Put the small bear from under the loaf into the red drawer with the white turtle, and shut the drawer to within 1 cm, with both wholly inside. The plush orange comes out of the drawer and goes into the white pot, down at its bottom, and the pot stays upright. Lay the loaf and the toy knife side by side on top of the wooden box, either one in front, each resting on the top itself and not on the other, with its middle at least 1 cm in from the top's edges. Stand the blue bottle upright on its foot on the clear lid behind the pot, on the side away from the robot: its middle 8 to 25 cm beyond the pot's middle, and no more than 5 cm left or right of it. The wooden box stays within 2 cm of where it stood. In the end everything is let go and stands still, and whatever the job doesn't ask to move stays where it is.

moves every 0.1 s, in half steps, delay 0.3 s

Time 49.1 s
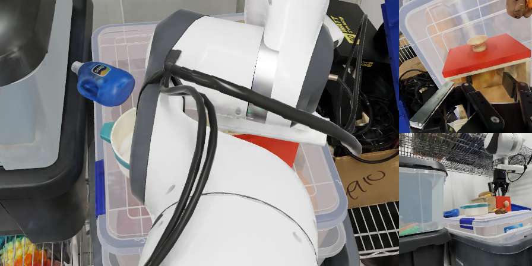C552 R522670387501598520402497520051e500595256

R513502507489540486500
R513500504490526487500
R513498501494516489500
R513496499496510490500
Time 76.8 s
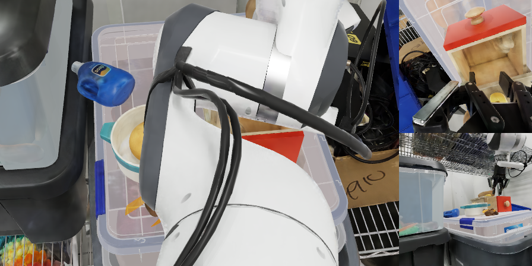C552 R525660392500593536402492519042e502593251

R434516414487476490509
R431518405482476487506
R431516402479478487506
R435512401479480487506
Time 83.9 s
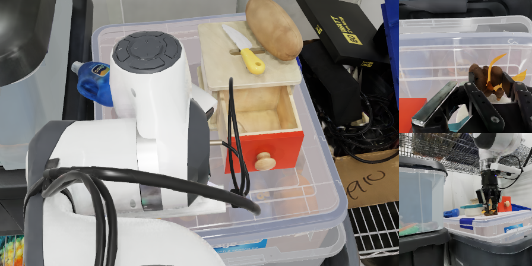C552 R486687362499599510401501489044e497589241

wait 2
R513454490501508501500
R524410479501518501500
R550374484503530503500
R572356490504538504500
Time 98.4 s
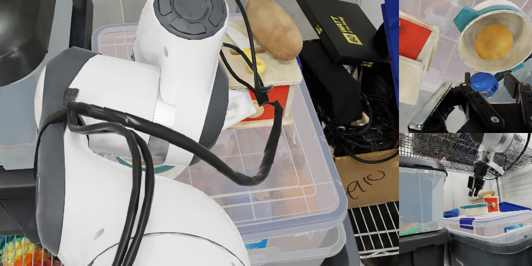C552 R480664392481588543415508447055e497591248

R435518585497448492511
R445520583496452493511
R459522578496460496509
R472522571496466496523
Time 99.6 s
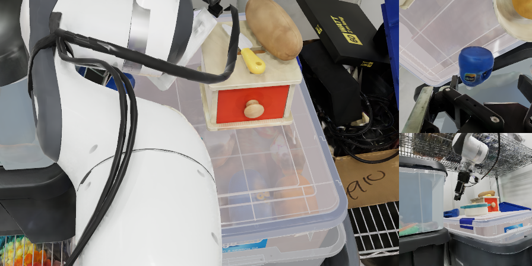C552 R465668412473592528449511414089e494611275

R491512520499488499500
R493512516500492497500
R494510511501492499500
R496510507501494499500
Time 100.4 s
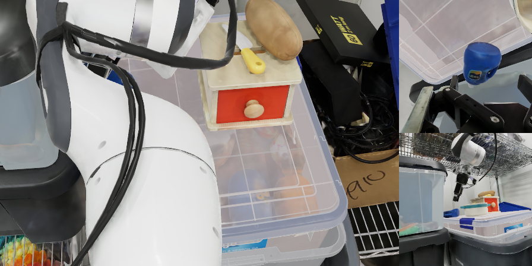C552 R464669417472593525455510411089e494619281

R500506503
hold
hold
hold
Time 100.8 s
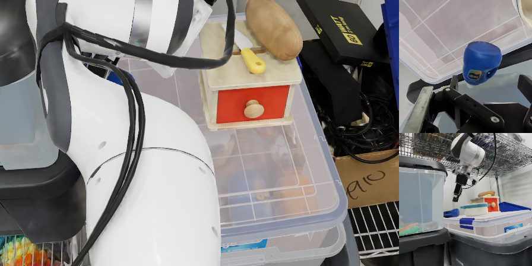C552 R463670417472593524457510410089e493620282

hold
hold
hold
hold
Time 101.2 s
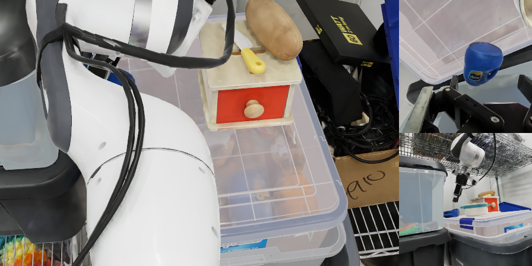C552 R463670417472593524457511410089e493621282

hold
R489526506499502501500
R480548511
R476562516499504501500
R482550518
R483544523503506503500
R487534524504506501500
R489528523504506501500
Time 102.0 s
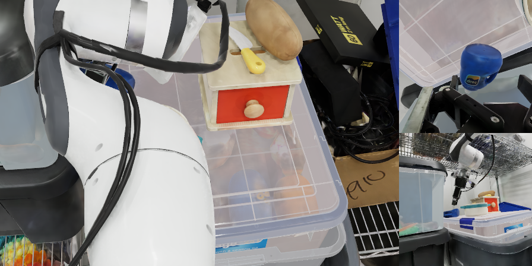C552 R461676417472593522458509410089e493623283

R490518521504506501500
R491516520504506501500
R491514520504508501500
R491516520504508501500
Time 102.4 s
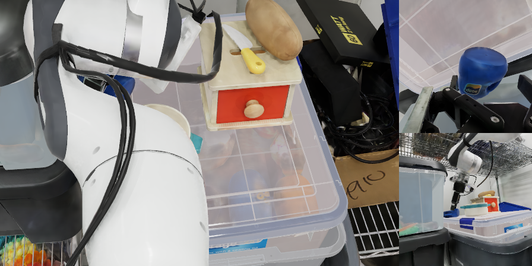C552 R459682418472594522458508409089e492625285

R491518520504506501500
R491518520504506501500
R493518521506506503500
R494512520506506503500
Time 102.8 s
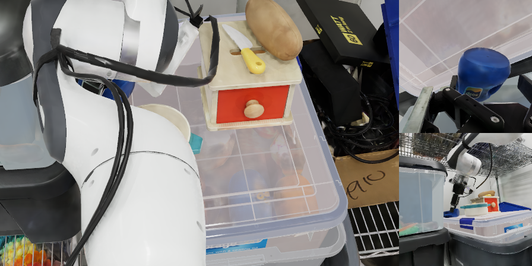C552 R458685419472594522458508410089e491627286

R496506518504506501500
R497502514504506501500
R497498514504506501460
R499498513504506501460
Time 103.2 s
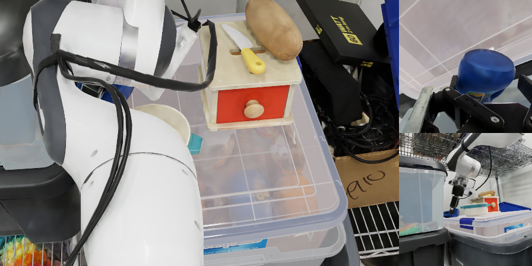C552 R457687420472593522458509410089e491628286

R499498513504506501460
R499500510503504503460
R499502507501502501460
R499502504500502500460
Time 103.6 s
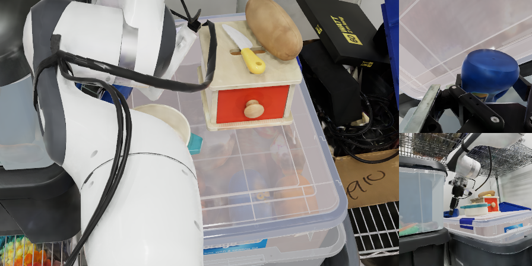C552 R457687421472593523457509410075e491628286

R500502503500500500460
hold
hold
hold
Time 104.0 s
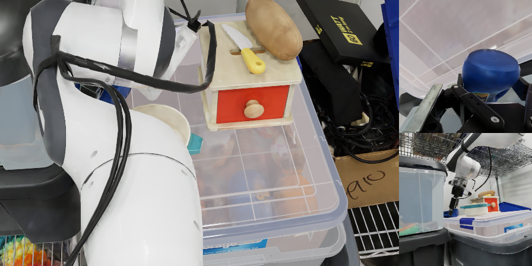C552 R457687422472593524456510411073e491629287

hold
hold
hold
hold
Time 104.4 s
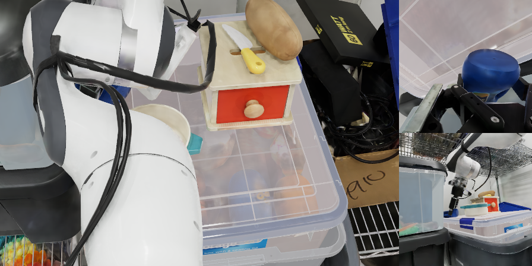C552 R457687422472593524456510411073e491629287

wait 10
R506466494503500508490
R508430492507500516490
R523398483513508524490
R535372473518518530490
R547368456520528531490
R552376439518536530490
R562392412516538527490
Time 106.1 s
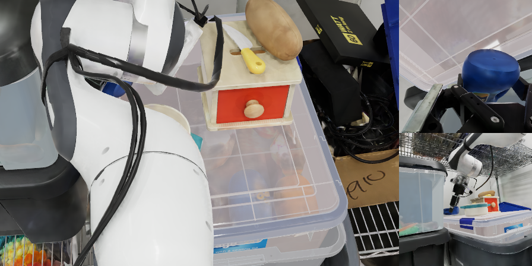C552 R459681424467590528453511412073e493626285

R571408393513538524490
R571440376504530516490
R568466367499522510490
R562482367496516504490
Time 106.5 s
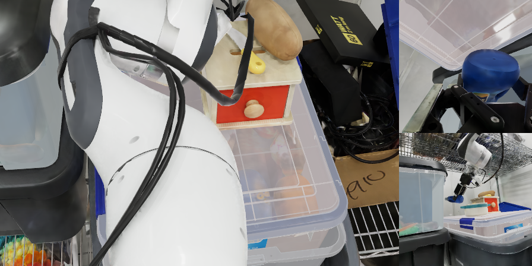C552 R467663422461581543439513422073e498611275

R544492397499512504490
R544494402499510501490
R548494404500508500490
R558494400499506499490
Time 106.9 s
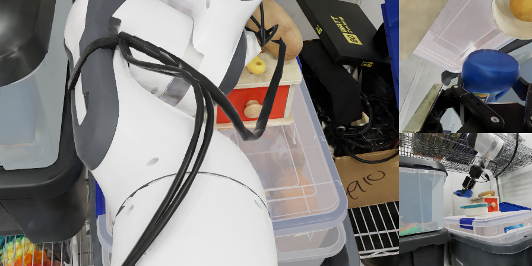C552 R477658409463580546432510427073e500598260

R550490417500506500490
R557490418499506499490
R562492415497506497490
R572494411494506494490
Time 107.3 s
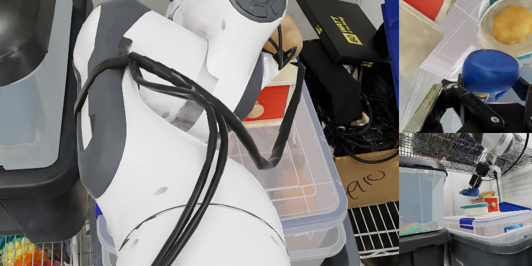C552 R483659399465582545431509428073e501593252

R558494422496504496490
R561494422494504494490
R568496421493502493490
R578500417490502490490
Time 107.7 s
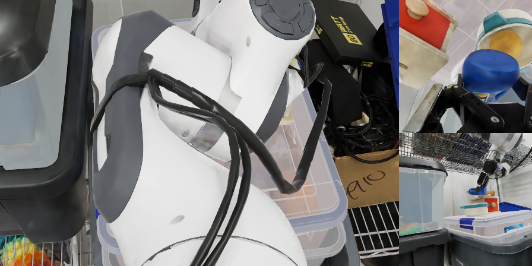C552 R491659391468584544430510430073e502590245

R562496429493502493490
R564496428493504493490
R565498427493504493490
R575500419492504492490
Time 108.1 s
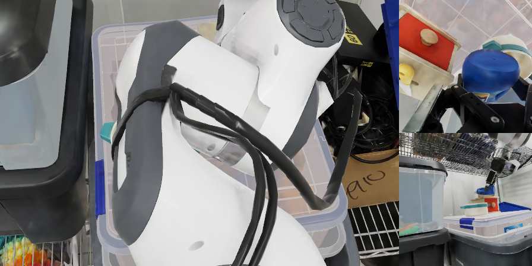C552 R501660384472587540430510430073e503588240

R559496432494504494490
R559504432494502494490
R559514429494502494490
R564522428493502493490
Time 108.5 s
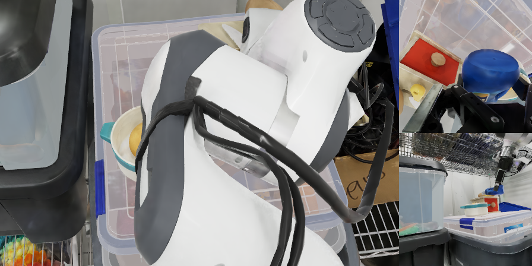C552 R510661377477590536429510430073e504587237

R557542435496502496490
R545560443
R530554456500502500490
R521556467
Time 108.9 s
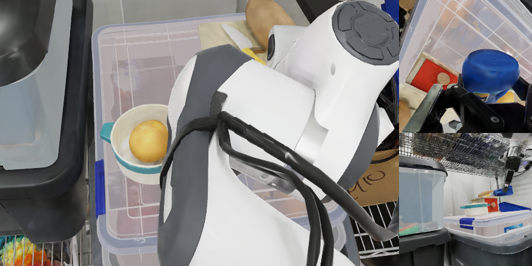C552 R519665370481592533430510430073e505586234

R516550479504504501490
R513546484507504501490
R513540490507504501490
R511528492507504504490
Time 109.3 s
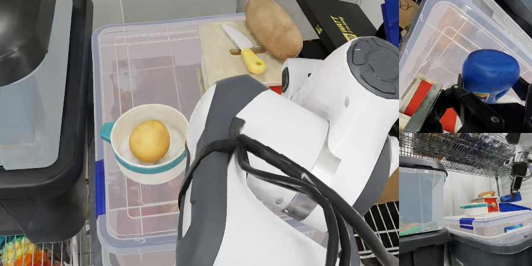C552 R524674365482594529430508429073e505586234

R508522494507504504490
R507516496507506504490
R506514497507506504490
R503512497507506504490
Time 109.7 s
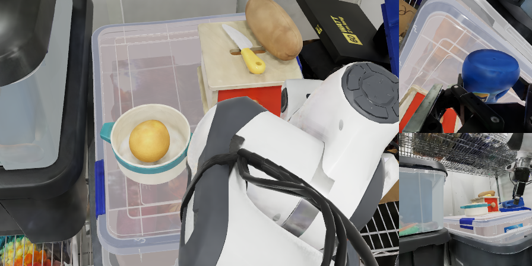C552 R525681364482594529431509429073e505587235

R503512497508504506490
R503512497510504504490
R503510497508504503490
R503504497508506503490
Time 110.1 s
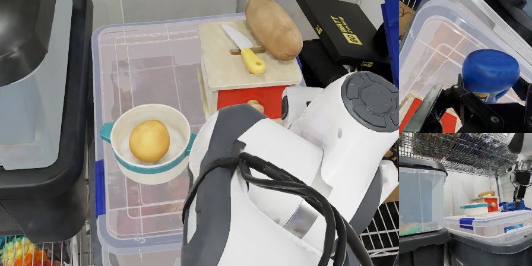C552 R525684363482594528430508429073e506587236

R503498497507506504490
R501498496507506504490
R501498496507506504490
R501498496507506504490
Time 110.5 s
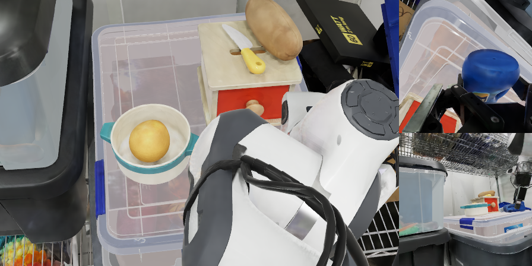C552 R525686364482594529431509429073e506587236

R501498493506504503490
R501498490
R501496490
R500496492
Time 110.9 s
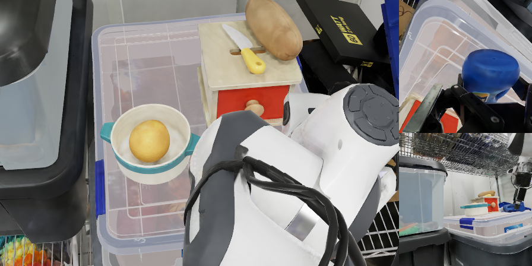C552 R525686364482593531429509430073e506587236

R500498494
hold
R499496501
R497496503
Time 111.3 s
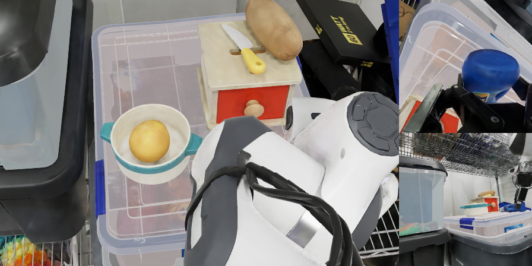C552 R526686363482593532429510431073e506587235

R499496504
R499496504500500500516
R499496504500500500516
R499498504500500500516
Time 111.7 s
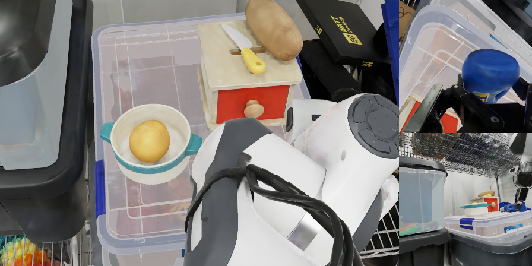C552 R526686363482593532429510431073e506587234

R499498504500500500511
R499498504
hold
hold
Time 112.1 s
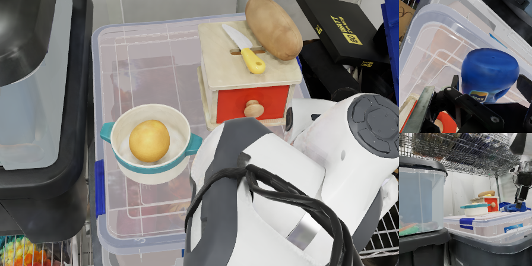C552 R526686363482593532429510431087e506587234

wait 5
R499498501487500490500
R500492503475502480500
R499488504465502473500
R500486508460504469500
